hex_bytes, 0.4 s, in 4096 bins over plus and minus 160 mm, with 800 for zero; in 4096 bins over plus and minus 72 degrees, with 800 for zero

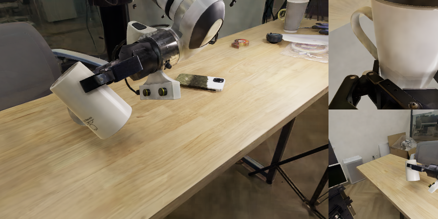R -163 187 355, -72 7 -69, 61 -40 -68, 73. Camera 332, -3 56 83, 100 5 0

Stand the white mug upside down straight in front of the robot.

8008008008067F969E9D3
